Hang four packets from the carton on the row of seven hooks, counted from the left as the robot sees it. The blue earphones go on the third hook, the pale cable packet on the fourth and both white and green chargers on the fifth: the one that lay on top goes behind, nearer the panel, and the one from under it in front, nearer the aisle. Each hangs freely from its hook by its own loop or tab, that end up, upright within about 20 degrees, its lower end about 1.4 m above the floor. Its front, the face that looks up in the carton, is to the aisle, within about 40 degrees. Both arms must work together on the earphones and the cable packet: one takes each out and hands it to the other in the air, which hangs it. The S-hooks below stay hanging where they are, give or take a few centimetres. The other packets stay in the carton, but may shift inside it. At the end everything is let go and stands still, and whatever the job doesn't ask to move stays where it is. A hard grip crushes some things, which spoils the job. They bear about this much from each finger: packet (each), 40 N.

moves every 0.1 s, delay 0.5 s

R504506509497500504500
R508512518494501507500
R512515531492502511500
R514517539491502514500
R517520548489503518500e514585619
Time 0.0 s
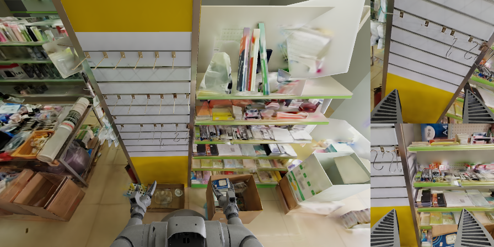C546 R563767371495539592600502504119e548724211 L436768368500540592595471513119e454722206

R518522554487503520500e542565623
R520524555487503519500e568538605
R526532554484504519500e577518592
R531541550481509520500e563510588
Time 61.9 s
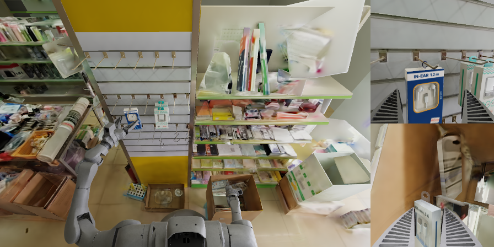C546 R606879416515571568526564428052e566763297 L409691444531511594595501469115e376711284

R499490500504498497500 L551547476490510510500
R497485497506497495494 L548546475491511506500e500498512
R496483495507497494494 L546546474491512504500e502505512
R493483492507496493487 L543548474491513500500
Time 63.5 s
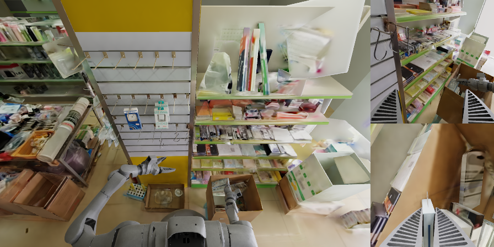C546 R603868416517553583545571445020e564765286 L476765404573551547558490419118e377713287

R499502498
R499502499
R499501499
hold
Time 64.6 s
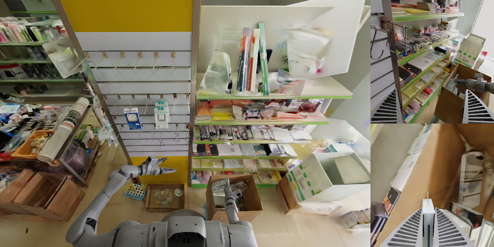C546 R603868416518553583545571445019e564765285 L476766404574550546557489419118e378714287

R505429496
R505425496
R498423497502497499500
R491423497503496499500e507492477
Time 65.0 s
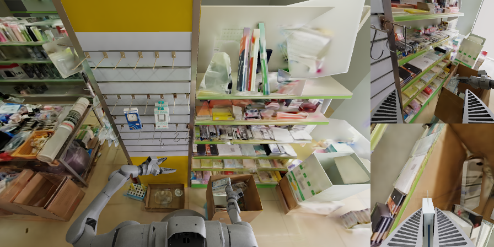C546 R604857413517554582545570444019e567764274 L476766404574550546557489419118e378714287

R473431498506491497500e503492477
R456439499508486497500
R443453499510482496500
R437461501513480495500
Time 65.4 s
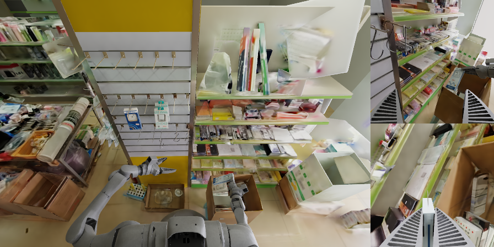C546 R606831411517554582545570445019e572761260 L476766404574550546557489419118e378714287

R431469500513479495500
R432470500512480495500
R432469501513480495500
R431468502513479495500
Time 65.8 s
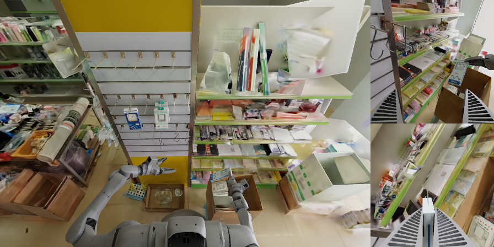C546 R593805411507547588554573458019e575758251 L476766404574550546557489419118e378714287

R433467502513479495500
R433466504514479494500e505506518
R432467504514479494500e503509523
R431466504513479496504
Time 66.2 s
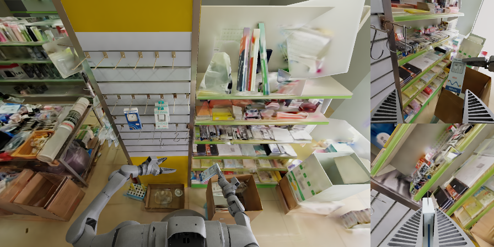C546 R561792411480529593568573492019e579755247 L476766404574550546557489419118e378714287

R433466504513480496500
R436466505514480495500
R445469505512483495500
R454472506511486496500
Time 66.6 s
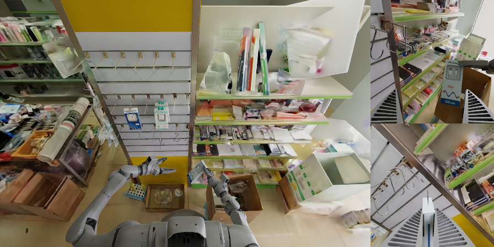C546 R536782410457518589571567521019e582756251 L476766404574550546557489419118e378714287

R465477504509489497500
R474481505507491498500
R487487504504495499500
R496492503e495502506
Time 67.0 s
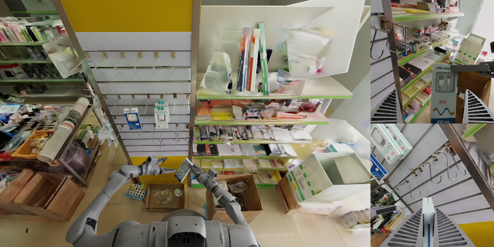C546 R509772410435508575565557550018e584759262 L476766404574550546557489419118e378714287

R500495502e495502501
R501494502
R501495501
R502495501
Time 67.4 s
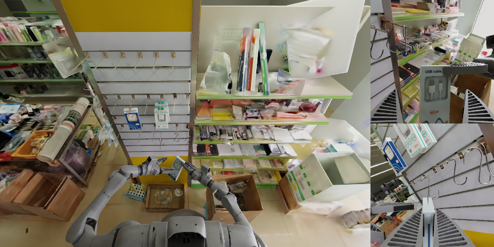C546 R495766411425504566559550564018e585760272 L476766404574550546557489419118e378714287

R501496501
R500498501
hold
hold
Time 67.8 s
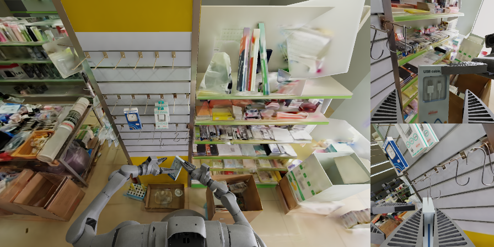C546 R494765411424504565558549564018e584761274 L476766404574550546557489419118e378714287

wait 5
L512508506
L523515511
L517507511
L514503512502500500496
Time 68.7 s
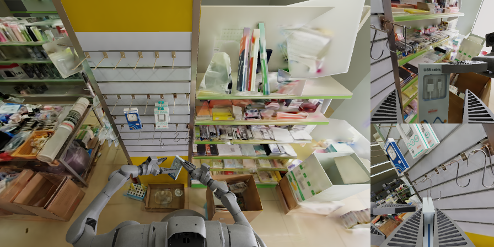C546 R495764411424503565558549565018e584761274 L476766404574550546557489419118e378714288

L515510511
L515508511
L512504511
L510505508
L508505507
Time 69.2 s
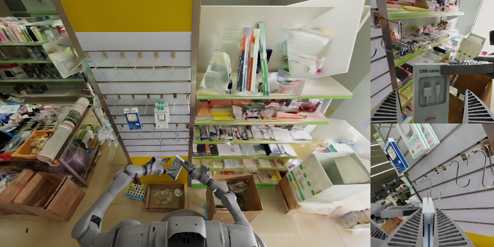C546 R495764411424503565558549565018e584761274 L483771407574550545557489419118e380718292

L505504505
L504503504
L504504504
L504504503
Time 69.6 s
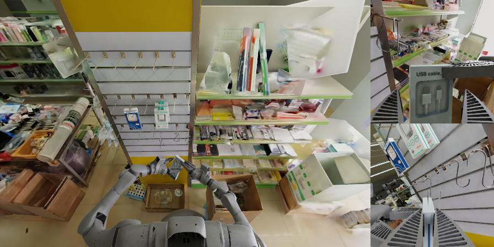C546 R495764411424503565558549565018e584761274 L489774410574549545557490418114e382723297

L503503503
L503504503
L504504504
L503503503
